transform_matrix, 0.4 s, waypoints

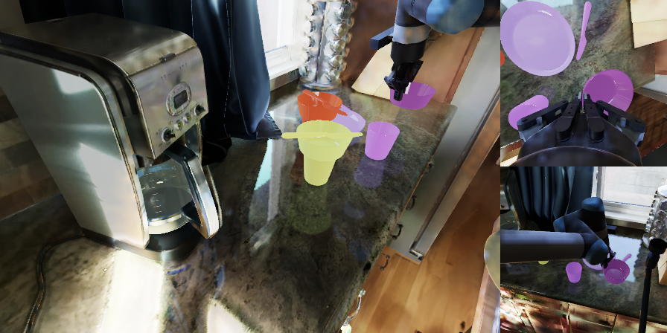R 446 -307 134, -7 -23 -97, -26 -93 24, 3. Camera 260 529 431, 54 -59 -60, -74 -67 -1
matrix: 0.962 -0.265 -0.069 0.446 -0.274 -0.933 -0.235 -0.307 -0.002 0.245 -0.970 0.134; gripper: 0.003

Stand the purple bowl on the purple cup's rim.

matrix: 0.979 -0.198 -0.053 0.439 -0.205 -0.949 -0.238 -0.165 -0.003 0.244 -0.970 0.164; gripper: 0.000
